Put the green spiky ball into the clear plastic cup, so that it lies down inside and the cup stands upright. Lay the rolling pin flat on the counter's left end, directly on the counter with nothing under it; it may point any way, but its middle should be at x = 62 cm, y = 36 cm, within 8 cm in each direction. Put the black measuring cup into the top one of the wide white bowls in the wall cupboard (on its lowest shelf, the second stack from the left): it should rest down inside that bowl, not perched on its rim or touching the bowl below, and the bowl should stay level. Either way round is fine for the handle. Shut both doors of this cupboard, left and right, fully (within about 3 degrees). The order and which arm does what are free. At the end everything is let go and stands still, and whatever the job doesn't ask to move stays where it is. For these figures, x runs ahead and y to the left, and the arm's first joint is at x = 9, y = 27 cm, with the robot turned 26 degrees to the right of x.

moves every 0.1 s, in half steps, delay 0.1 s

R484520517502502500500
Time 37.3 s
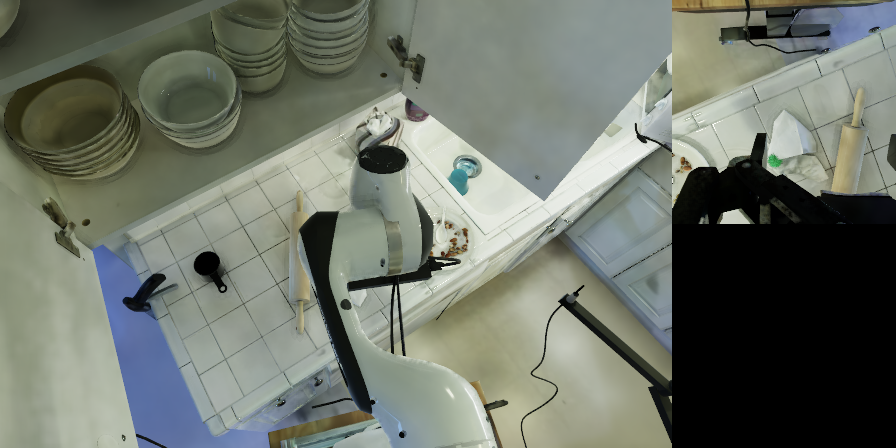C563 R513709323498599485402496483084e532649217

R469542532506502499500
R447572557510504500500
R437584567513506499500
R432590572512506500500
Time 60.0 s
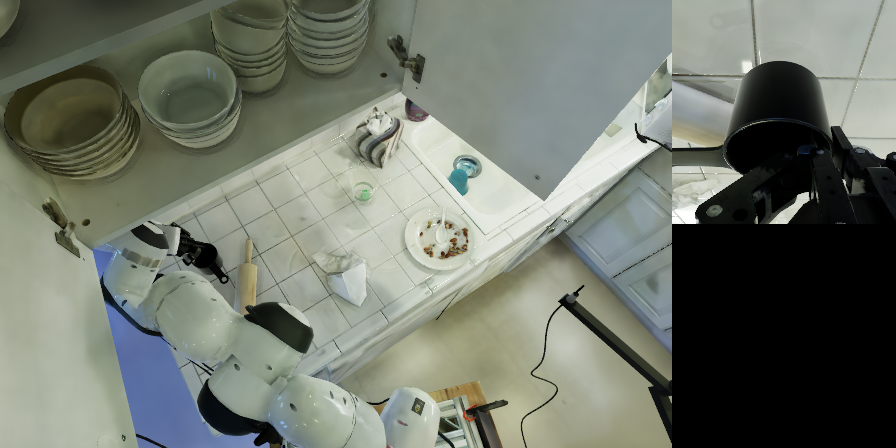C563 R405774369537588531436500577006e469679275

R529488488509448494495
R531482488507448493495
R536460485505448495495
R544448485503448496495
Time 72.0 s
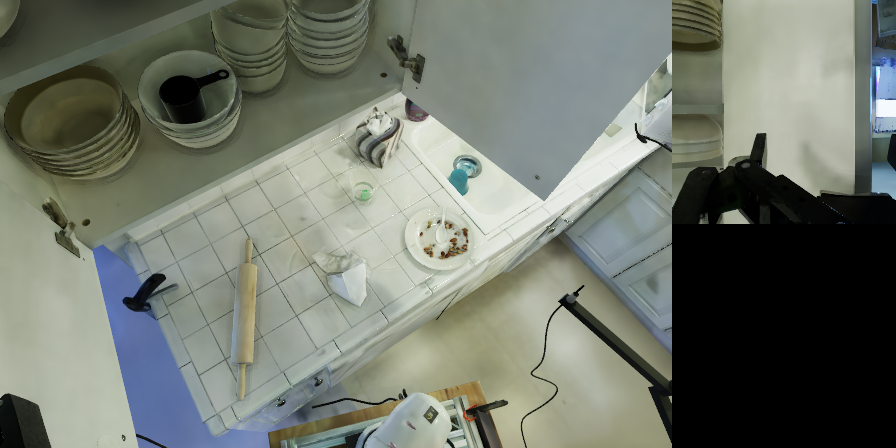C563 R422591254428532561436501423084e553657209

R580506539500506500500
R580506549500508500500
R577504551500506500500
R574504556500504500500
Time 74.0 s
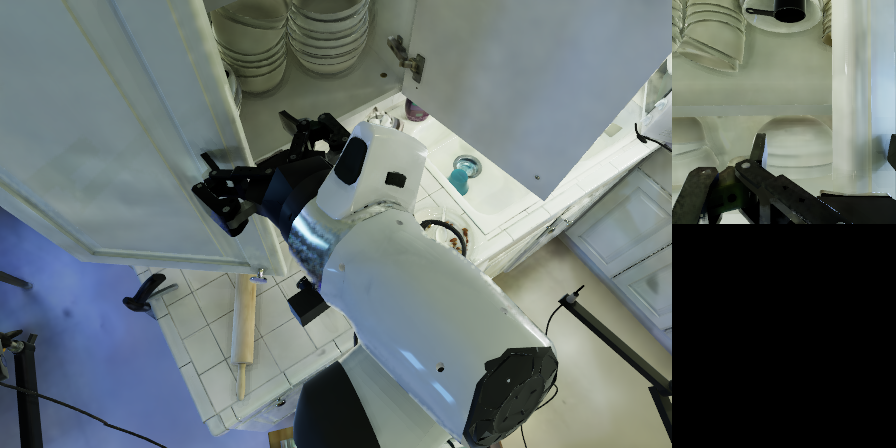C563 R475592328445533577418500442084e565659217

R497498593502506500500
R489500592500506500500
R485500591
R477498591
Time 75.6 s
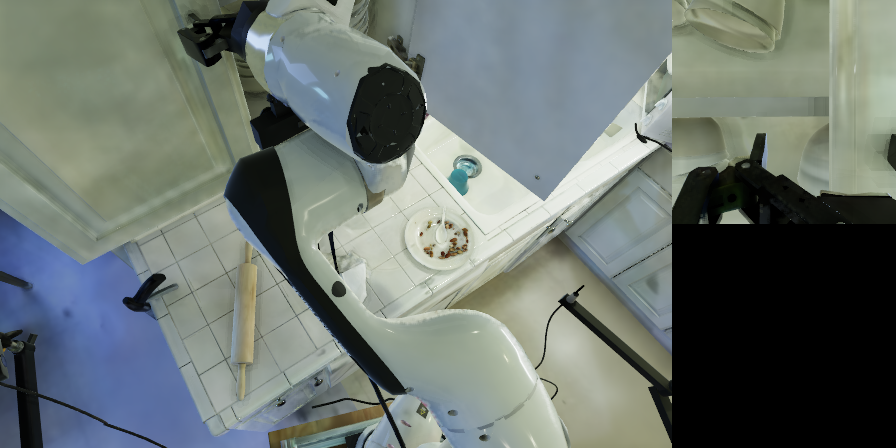C563 R464591373449533580416501446084e543646242

R498504500
hold
hold
hold
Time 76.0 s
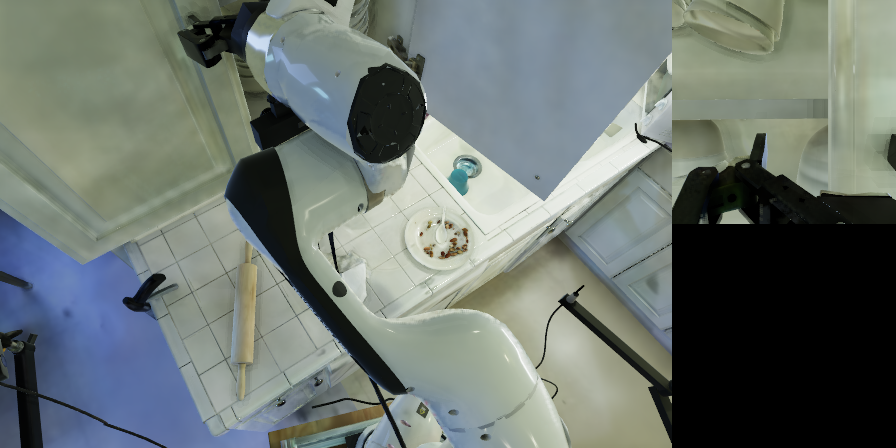C563 R464592373448533579416501445084e545646241

hold
R519500477
R540500455
R575502422500502500500
R592504409
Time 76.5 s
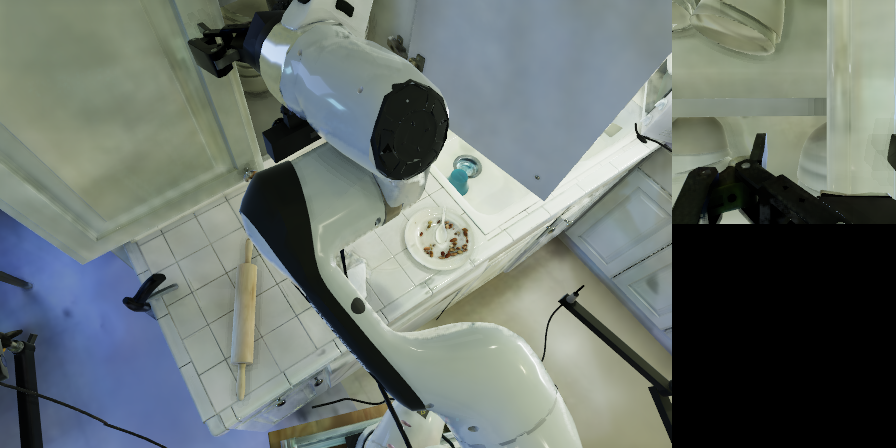C563 R471591365448532579416501445084e551649235

R604506411500506500500
R610506423500506500500
R615506438500508500500
R618504445498508498500
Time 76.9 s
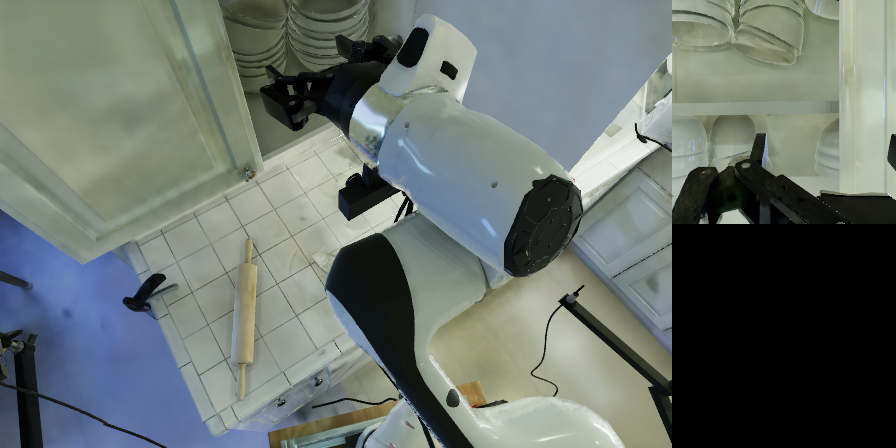C563 R495592348451532581415500448084e563657221

R625504458498510498500
R627502467500512498500
R631502478500512500500
R631502480498512500500
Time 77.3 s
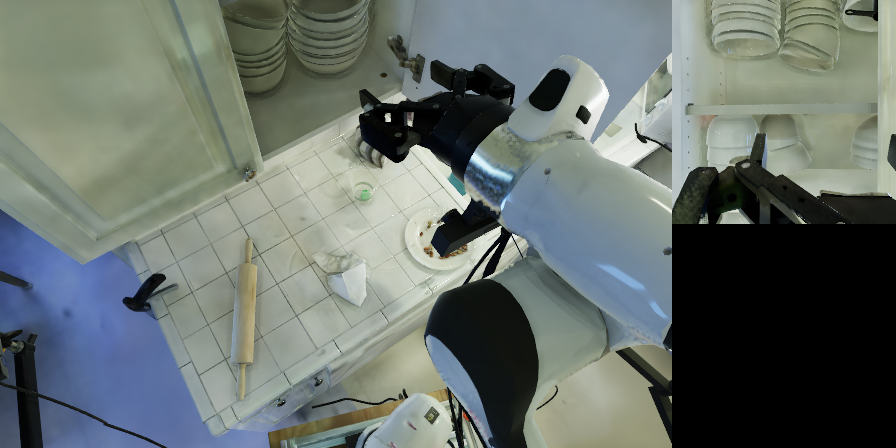C563 R522592341457532585411500455084e570664213

R632500484498512498500
R630498482500514498500
R630500482500514500500
R632500484500512500500
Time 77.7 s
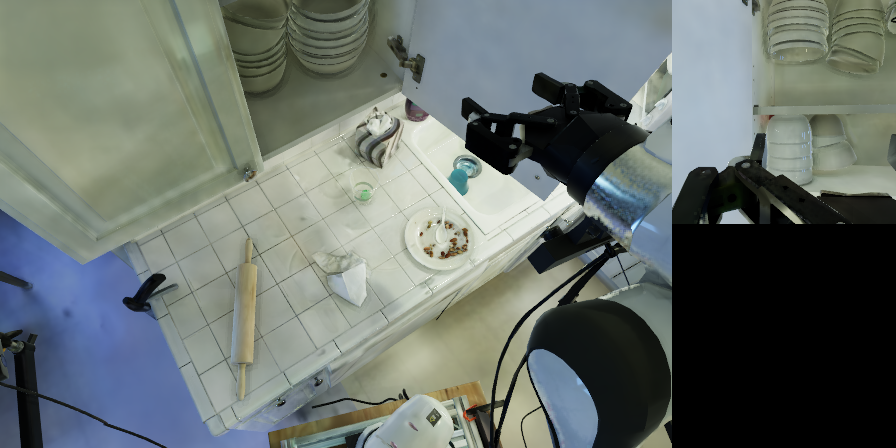C563 R550592337466532588407500464084e573668210

R634498493498510498500
R633498499498510498500
R629496517500508500500
R627496528500506500500
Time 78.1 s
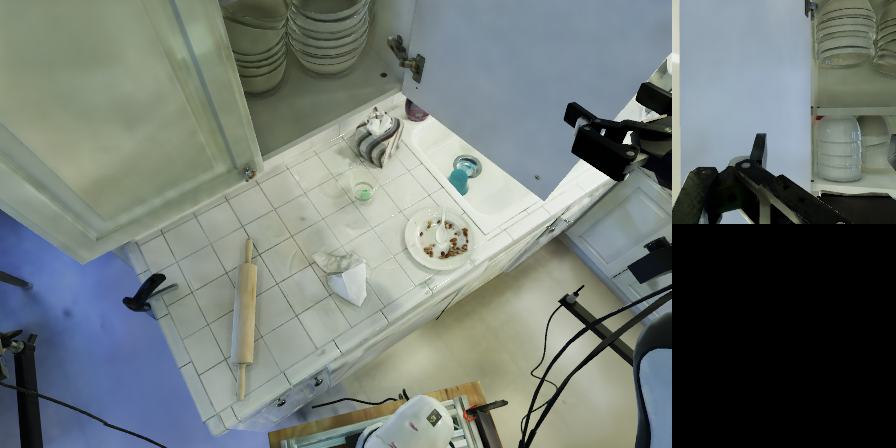C563 R579592337472532591404500470084e576669213

R604496560
R584492579
R533492595
R501492592
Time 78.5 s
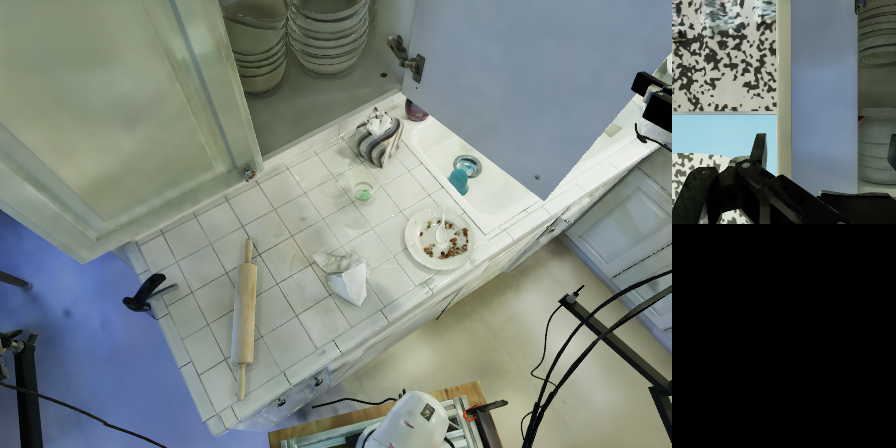C563 R596593353473532591404500471084e578665225

R482494566
R489494543
R498494512
R502494502
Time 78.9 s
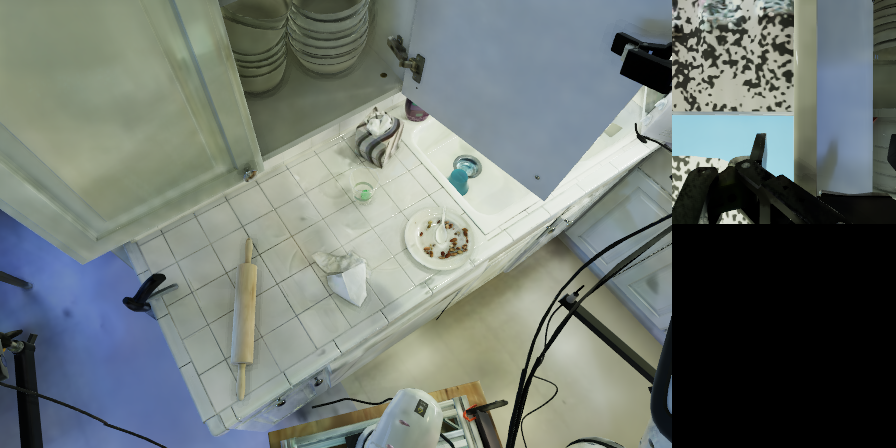C563 R593593364473532591404500471084e577663233

R503494496
R501496496
R500496498
R500496498
hold
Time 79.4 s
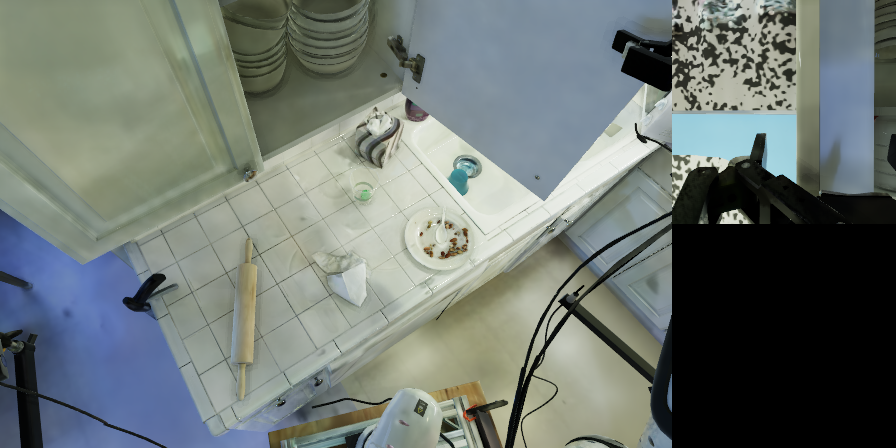C563 R593592364473532591404500471084e577663234

hold
hold
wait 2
R479500481
R458500465
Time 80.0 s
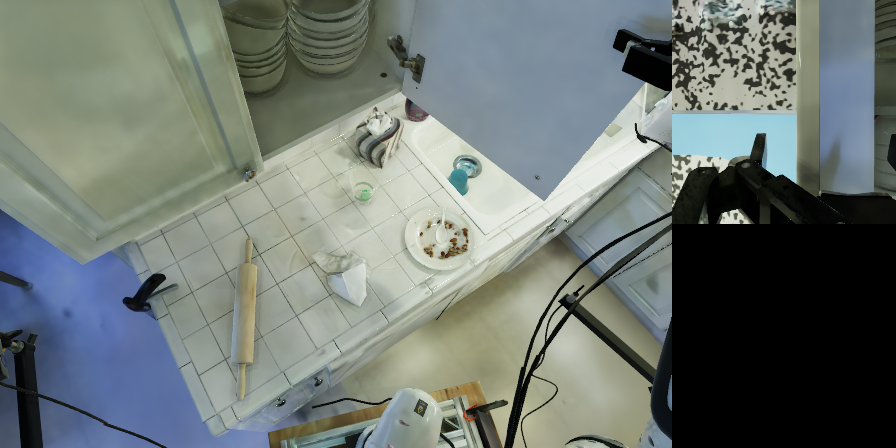C563 R592592363473532591404500471084e577663232

R438502446500496500500
R432502443500494500500
R427502446502492500500
R426504452
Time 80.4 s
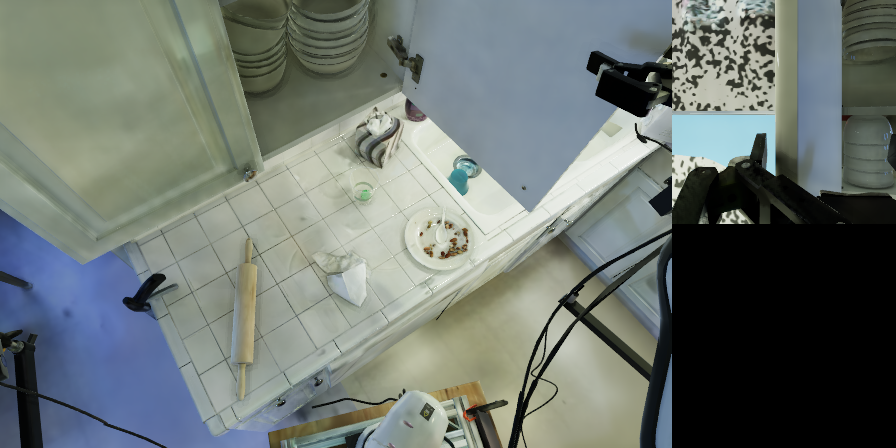C563 R579592352470533590405501468084e575664222

R421502455500494500500
R419502457
R418500461500494502500
R418502463502494500500
